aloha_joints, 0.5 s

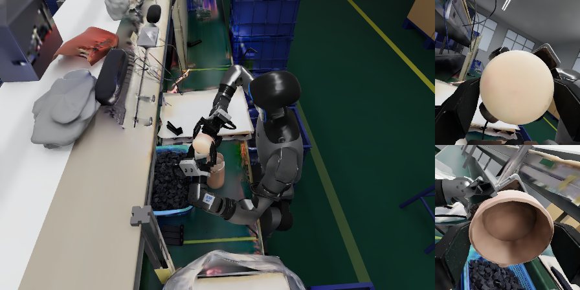R joints -79 -81 87 -34 40 -30 -11, 238 13 260, 33 94 7, 76 -30 58, 70. L joints -41 27 9 -5 -60 57 -67, 244 23 259, -12 -90 41, -88 28 37, 70. Camera 227 626 939, -4 -66 -75, -100 6 0
[-0.714, 0.465, 0.157, -0.091, -1.054, 1.000, -1.165, 0.85, -1.387, -1.406, 1.516, -0.595, 0.703, -0.531, -0.196, 0.86]

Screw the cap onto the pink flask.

[-0.712, 0.460, 0.159, -0.095, -1.052, 1.008, -1.168, 0.35, -1.387, -1.403, 1.515, -0.589, 0.704, -0.533, -0.192, 1.00]
